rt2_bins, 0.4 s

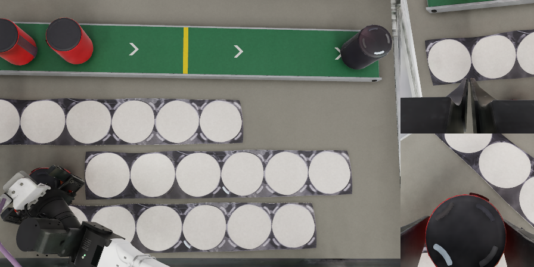R 267 317 75, 62 64 -45, 72 -70 -1, 91. L 402 419 151, 63 -5 -77, -7 -100 0, 5. Camera 303 -12 878, 10 -3 -99, 1 -100 3

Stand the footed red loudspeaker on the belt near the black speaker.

0 129 127 130 128 129 128 86 128 128 128 128 128 128 22
